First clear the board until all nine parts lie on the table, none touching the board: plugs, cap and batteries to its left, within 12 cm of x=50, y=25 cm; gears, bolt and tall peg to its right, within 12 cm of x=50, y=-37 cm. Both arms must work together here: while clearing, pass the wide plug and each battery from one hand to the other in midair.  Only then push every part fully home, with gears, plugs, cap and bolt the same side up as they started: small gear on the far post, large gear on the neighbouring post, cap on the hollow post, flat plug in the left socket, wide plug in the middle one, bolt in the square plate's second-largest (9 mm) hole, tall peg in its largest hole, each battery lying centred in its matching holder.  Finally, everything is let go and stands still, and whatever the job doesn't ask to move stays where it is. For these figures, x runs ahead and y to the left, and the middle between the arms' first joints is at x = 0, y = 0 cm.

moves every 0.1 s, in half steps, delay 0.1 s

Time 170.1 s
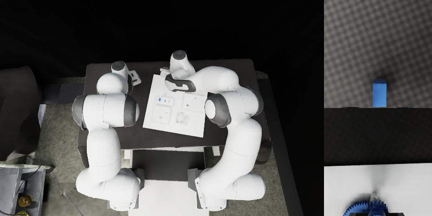C571 R524782396500600500597500478014e566663310 L444787384499600499592502540031e452653304

R495512514 L497524520
R495514514 L495524520
R495514514 L495520518
R495512510 L497516516
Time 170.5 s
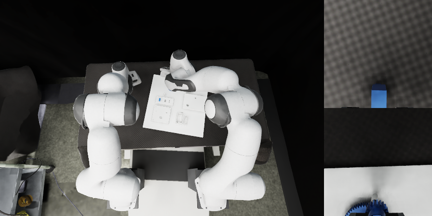C571 R524783397500600500597500477014e566664310 L443789385499600499592502540031e452655305

R496508506 L497512516
R498504502 L499508516
L499508516
R502496498 L497506514
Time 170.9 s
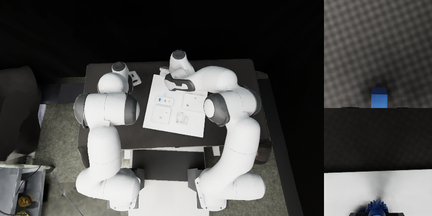C571 R523784399499600500597501477014e566666311 L443790385499600499592502540031e452656306

R502496498 L497508512
R502496498 L498506508
R504496498 L500504504
R504498498
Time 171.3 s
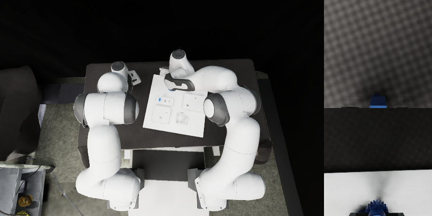C571 R523784399500600500597500477014e566666311 L443791387500600500591500540031e452657307

R504498498
R504498498 L502496498
R502498498 L500496496
R502498498 L500496496
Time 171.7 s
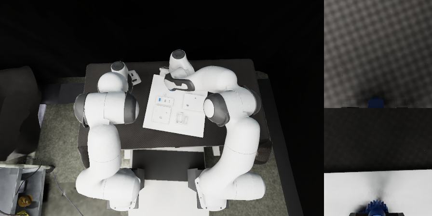C571 R523784399500600500597500477014e566666311 L443791387500600500592500540031e452657307

R502498498 L500498496
R502498498 L500498496
R502496498 L500496496
R502496498 L500496498
R500496498 L500496498
R500496496 L500496498
R500498496 L500496498
R500498496 L500496498
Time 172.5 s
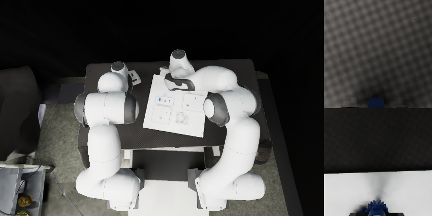C571 R523784399500600500597500477014e566666311 L443791387500600499592500540031e452657307

R500500496 L500496498
R500500496
R500500496
hold
hold
